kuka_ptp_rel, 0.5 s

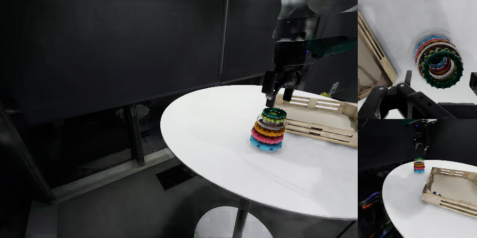R joints 9 6 -1 -121 -1 124 9, 546 72 149, -3 -1 -100, 0 100 -1, 80. Camera 284 561 360, 77 -43 -47, -51 -86 -4

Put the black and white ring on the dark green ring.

PTP_REL {A1 -3.72, A2 6.60, A3 -3.18, A4 10.56, A5 -0.92, A6 -16.18, A7 -13.22}
GRIP(65.3)
